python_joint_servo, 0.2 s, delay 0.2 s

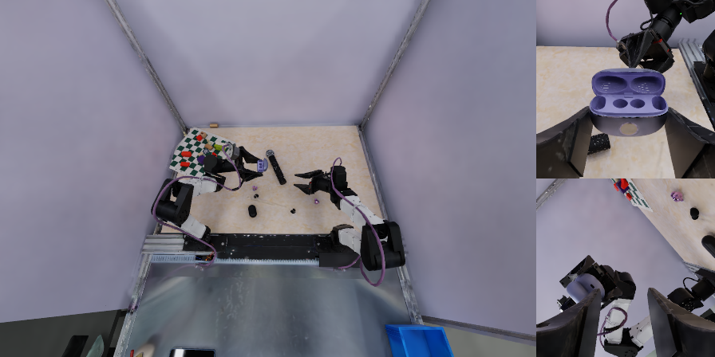R joints 8 60 23 6 -43 101, 258 -129 173, 51 76 -39, -65 5 -76, 44. L joints -18 90 38 74 69 -22, 279 43 252, 3 -99 13, -100 -3 3, 65. Camera -186 -29 974, 49 4 -87, 1 -100 -4
right.servo_j([0.140, 1.051, 0.407, 0.099, -0.746, 1.759])
right.gripper.move(0.044)
left.servo_j([-0.317, 1.563, 0.657, 1.296, 1.202, -0.379])
left.gripper.move(0.065)

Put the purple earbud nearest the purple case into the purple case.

right.servo_j([0.131, 1.091, 0.611, -0.640, -0.338, 1.703])
right.gripper.move(0.043)
left.servo_j([-0.317, 1.563, 0.659, 1.296, 1.202, -0.379])
left.gripper.move(0.023)
